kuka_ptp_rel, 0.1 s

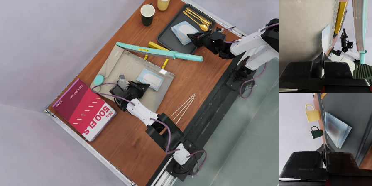R joints 7 90 17 49 26 102, 377 -302 72, 86 -34 -37, -35 14 -93, 2. L joints -6 123 80 -25 57 -27, 393 109 63, 11 -86 -50, 8 -50 86, 1. Camera 268 330 954, 14 -18 -97, -78 -62 0

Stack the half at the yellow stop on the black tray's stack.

R: PTP_REL {A1 -0.04, A2 0.17, A3 -0.06, A4 0.49, A5 0.05, A6 -0.01}
R: GRIP(0.0)
L: GRIP(0.0)
